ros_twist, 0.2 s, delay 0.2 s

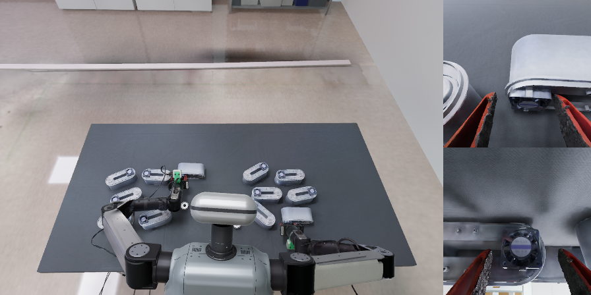R 287 -333 50, 61 2 -79, -5 100 -1, 57. L 516 243 46, 87 6 -50, 7 -100 -1, 57. Camera -129 7 1303, 57 1 -82, 5 -100 2

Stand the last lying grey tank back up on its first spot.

right_twist: {linear: {x: 0.001, y: -0.002, z: -0.002}, angular: {x: 0.00, y: 0.00, z: 0.00}}
right_gripper: {position: 0.058}
left_twist: {linear: {x: -0.002, y: 0.001, z: -0.002}, angular: {x: 0.00, y: 0.00, z: 0.00}}
left_gripper: {position: 0.058}
